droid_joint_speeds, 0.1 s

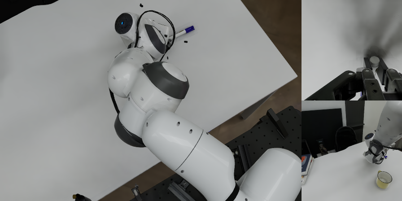R joints 25 81 -35 -86 15 154 95, 627 -165 17, -2 -49 -87, 100 -4 0, 15. Camera 107 215 1453, 23 -13 -96, -51 -86 0

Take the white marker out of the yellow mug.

[-0.02, 0.00, 0.02, 0.01, -0.04, 0.01, 0.02, 1.00]
